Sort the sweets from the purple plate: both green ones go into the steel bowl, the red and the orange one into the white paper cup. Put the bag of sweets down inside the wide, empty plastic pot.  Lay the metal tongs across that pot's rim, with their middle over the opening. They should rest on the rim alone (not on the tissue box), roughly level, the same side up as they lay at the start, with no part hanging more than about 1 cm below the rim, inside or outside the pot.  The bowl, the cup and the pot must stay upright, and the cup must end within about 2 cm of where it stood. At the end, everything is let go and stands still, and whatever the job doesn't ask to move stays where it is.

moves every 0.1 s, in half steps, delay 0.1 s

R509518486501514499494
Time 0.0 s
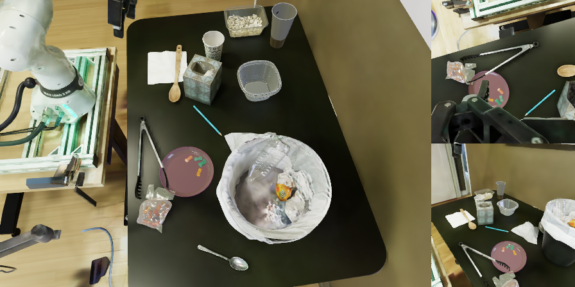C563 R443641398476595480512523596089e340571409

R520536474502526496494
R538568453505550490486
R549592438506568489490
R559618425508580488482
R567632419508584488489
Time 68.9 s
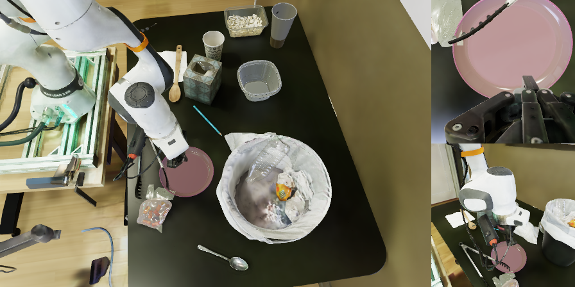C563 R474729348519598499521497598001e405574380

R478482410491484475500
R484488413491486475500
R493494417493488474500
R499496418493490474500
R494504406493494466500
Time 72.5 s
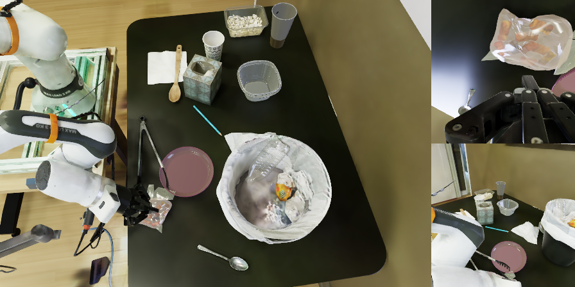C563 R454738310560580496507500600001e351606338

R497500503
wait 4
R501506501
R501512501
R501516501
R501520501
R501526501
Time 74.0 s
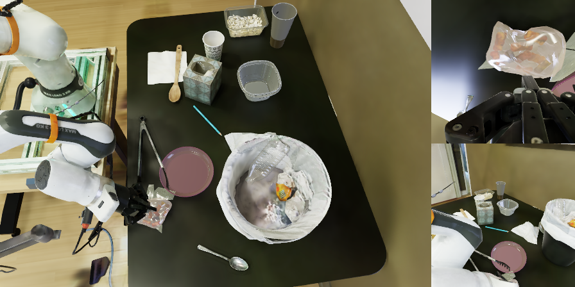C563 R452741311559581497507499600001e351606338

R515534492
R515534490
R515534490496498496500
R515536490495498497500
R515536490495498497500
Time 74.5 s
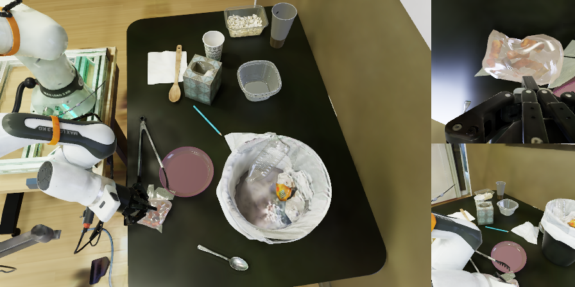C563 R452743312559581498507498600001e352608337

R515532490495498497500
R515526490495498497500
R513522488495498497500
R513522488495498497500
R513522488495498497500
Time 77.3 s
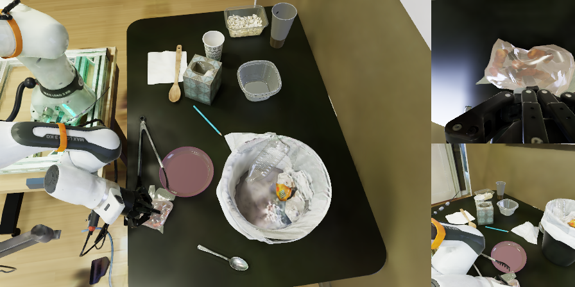C563 R454748311560580496506501600001e353614334

R490510450
R486508443
R484508440
R477508438
R474508438506500497500
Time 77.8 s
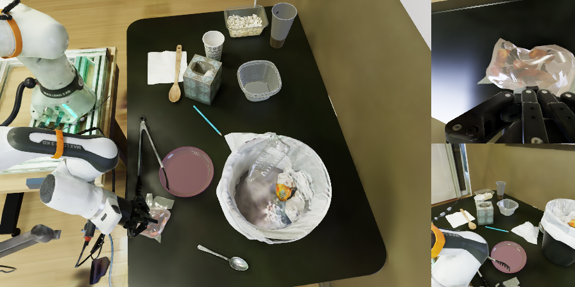C563 R453748303559581495506503600001e353614334

R469508439506502495500
R468508440506500495500
R467508441506500495500
R469506447503500495500
R477508459503500495500
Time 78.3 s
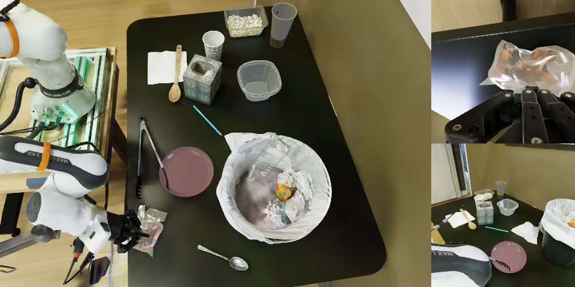C563 R447748292558581495506501600001e348615335

R481508466503498495500
R485510471503498495500
R486510472503498495500
R485510474
R487508479
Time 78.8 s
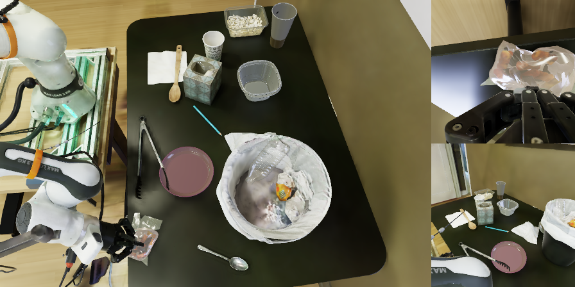C563 R443748286558581495507501600001e345617336

R486508481
R486506481
R486506481
R487506482
R491506487
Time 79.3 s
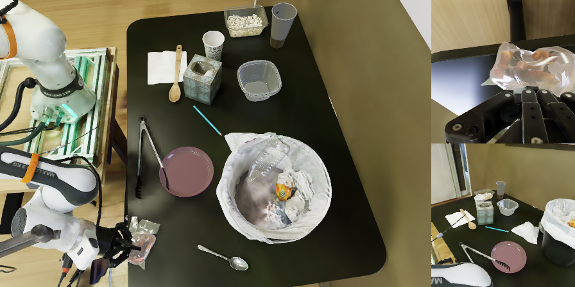C563 R441748282559581495507501600001e343618336

R493506493
R496506496
R496506496
R500500500500500500500
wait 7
R499502499
R497504500
R492504497
R488504495
R485504495
R481504493
R481504493
R481504493
R481478493505504493514
R480452496508506485500
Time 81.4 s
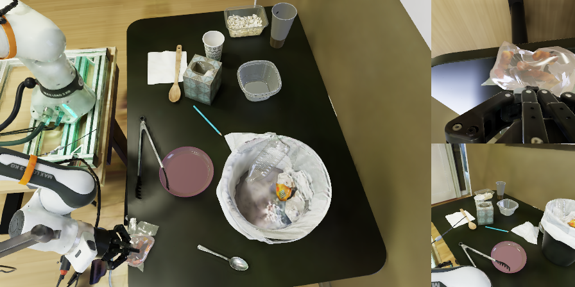C563 R440748281559581495507501600002e341618337

R467438500524516470513
R459428505539526457500
R450434507554536441519
R446442505565542431518
R451454499570546432526
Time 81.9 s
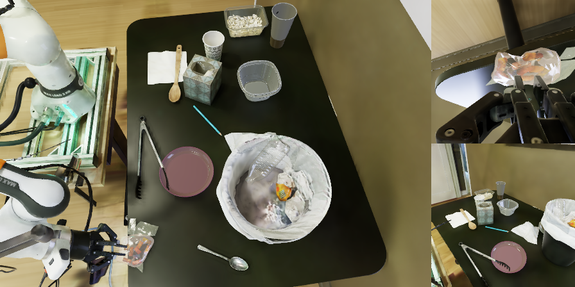C563 R431743282570572502519479596024e327623344

R455458486576546435517
R462464475584544447515e457568533
R465466470590540457507e491536502
R465476467594534467512
R466484468595528474506
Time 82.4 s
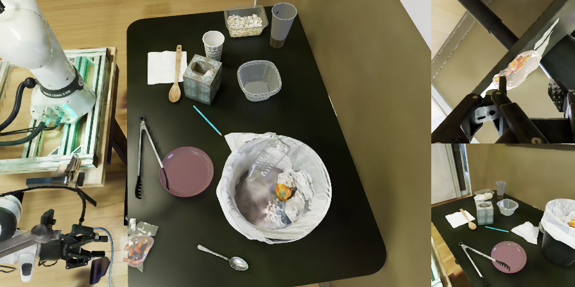C563 R419742284589545508528433568053e311637355

R473500470589524477508
R479516473582522478500e536536457
R493524477566518478500e538542458
R501526477555514480500
R510510478535510485500
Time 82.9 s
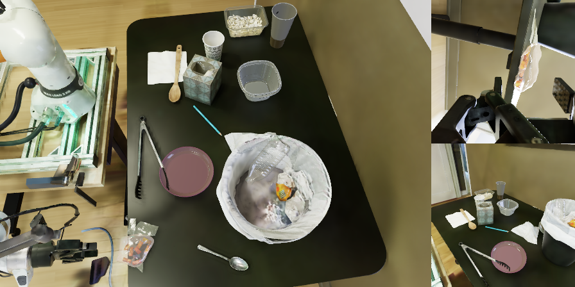C563 R411748282595528513526405515062e316641350

R513492478521506487500
R510476481511504488500
R505470482506504489500
R505468485505504490500
R506468486505504490500
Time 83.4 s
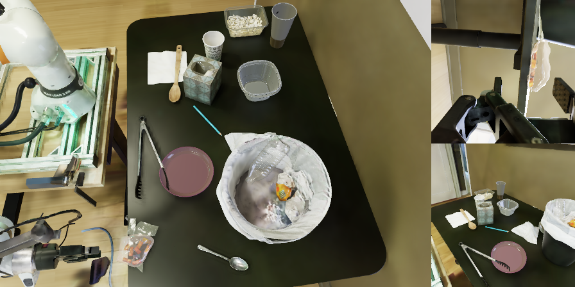C563 R412752281596525513525403505062e319645347

R506472489503502492500
R505480490503502495500
R503488495
R500494497
hold
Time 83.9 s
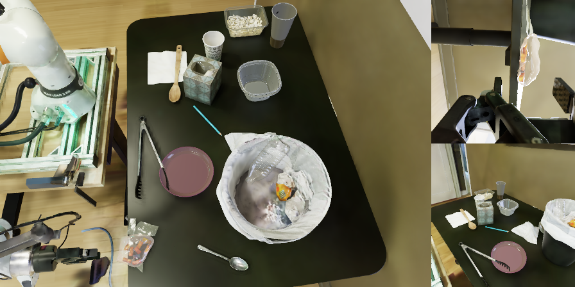C563 R413748279597521513521402502062e319645347

hold
hold
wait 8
R521500503
R542500505
R563502508
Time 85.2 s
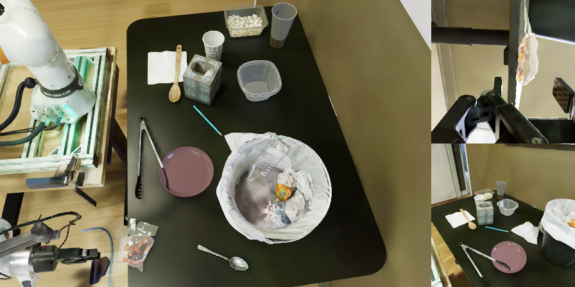C563 R413747279597520513520402502062e319646347

R578508506
R582512505e537492467
R583514503500500506500e542490466
R569514503497500508500
R555516502494500508500
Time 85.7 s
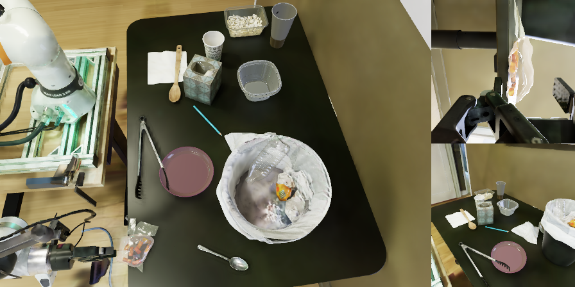C563 R425746281598517513517402500062e322647344

R533514500493502507500
R514512501494502505500
R504512499494502505460
R501514499494502505460
R501514499494502505460
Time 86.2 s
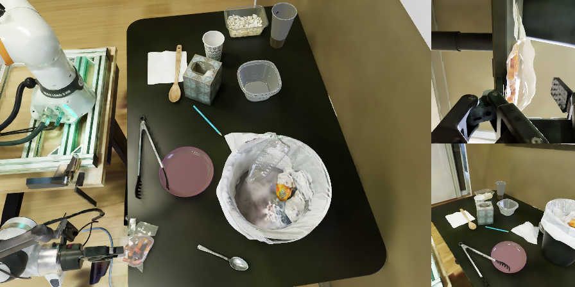C563 R432746281597518514518402500054e325647342

R501514499494502505460
R501512501496502504461
R501508501496500504471
R500506503497498503480e509488492
R500504503500498503489
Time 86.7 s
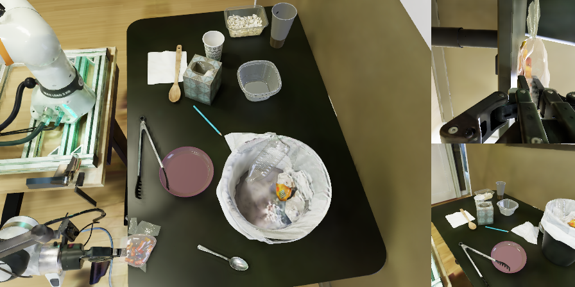C563 R433747281597519512519402502011e325647342

R497506503500498503490
R496506504500498506490
R493506504
R493506504
R501496504
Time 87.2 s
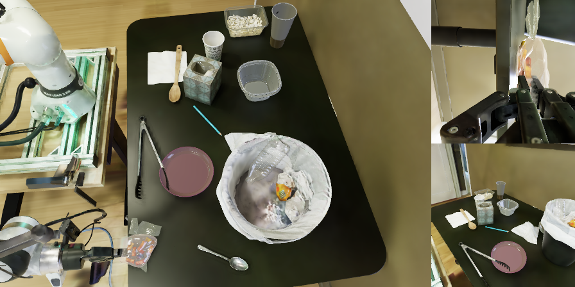C563 R433747280597520512519402502010e326646341

R507488505
R519474507
R532462509
R546450513
R556438515
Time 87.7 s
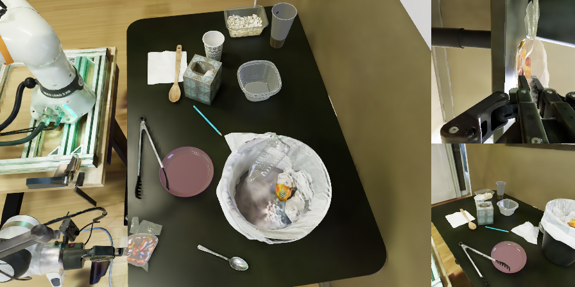C563 R435746281597523513522403503010e327642340

R559434515
R556432515
R539446508503502495491
R523458501502502493491
R510468496502502493491
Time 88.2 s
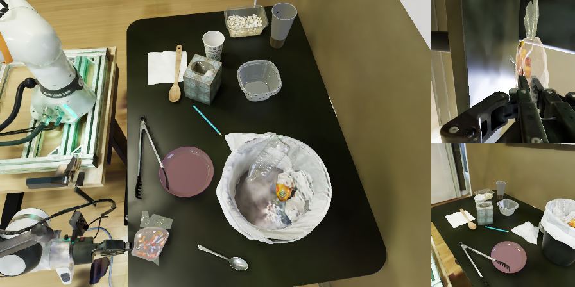C563 R444739285596524514523403504010e328638339

R506472492502504493491
R506472492502504493491
R506472492502504493491
R505472493502504493491
R503478495502504496491
R500486497
